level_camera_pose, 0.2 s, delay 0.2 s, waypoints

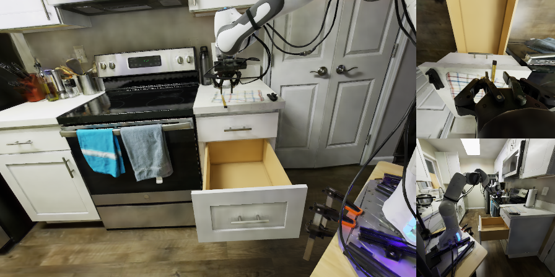R 73 237 988, 0 97 26, -100 1 -2, 45. Camera 321, -3 44 90, 100 7 0
R518559497500597526400501498045

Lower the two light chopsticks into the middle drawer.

R517561496500598521400501496045
